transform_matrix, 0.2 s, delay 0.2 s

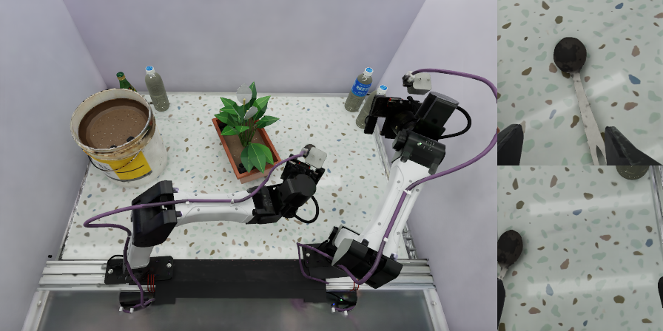R 270 -414 344, 89 -12 -44, -14 -99 -1, 85. L 208 -206 215, 84 -50 -21, -52 -85 -5, 44. Camera -204 10 951, 50 -6 -86, -8 -100 2
right matrix: 0.432 -0.141 0.891 0.270 -0.069 -0.990 -0.123 -0.414 0.899 -0.008 -0.437 0.344; gripper: 0.085
left matrix: 0.154 -0.518 0.842 0.208 -0.151 -0.854 -0.498 -0.206 0.977 -0.050 -0.210 0.215; gripper: 0.044

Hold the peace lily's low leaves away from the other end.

done
